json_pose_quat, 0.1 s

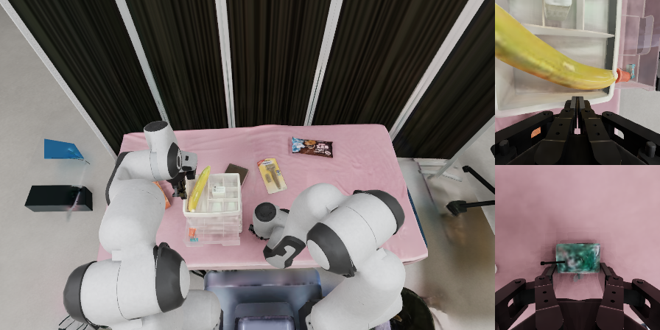R 310 -24 22, 8 -3 -100, -33 -94 0, 46. L 404 284 246, -21 -7 -98, -98 -1 21, 2. Camera -99 26 1244, 53 1 -85, -1 -100 -2
{"right": {"position": [0.310, -0.024, 0.022], "rotation": [0.007, 0.985, -0.166, 0.041], "gripper": 0.046}, "left": {"position": [0.404, 0.284, 0.246], "rotation": [0.096, 0.709, -0.697, -0.051], "gripper": 0.002}}

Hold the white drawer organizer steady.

{"right": {"position": [0.320, -0.021, 0.022], "rotation": [0.010, 0.984, -0.170, 0.045], "gripper": 0.066}, "left": {"position": [0.405, 0.283, 0.239], "rotation": [0.099, 0.707, -0.698, -0.050], "gripper": 0.000}}
